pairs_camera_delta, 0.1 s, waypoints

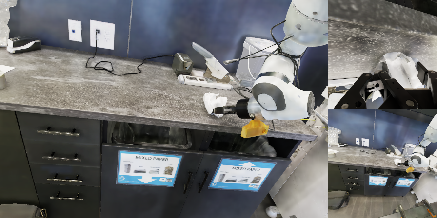R 229 8 860, -55 7 83, -83 2 -55, 53. Camera 451, 18 -83 -53

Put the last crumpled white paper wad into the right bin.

position x=+10 y=-18 z=-20 rotation rx=+0.3 ry=+0.5 rz=+0.5 grip=-40
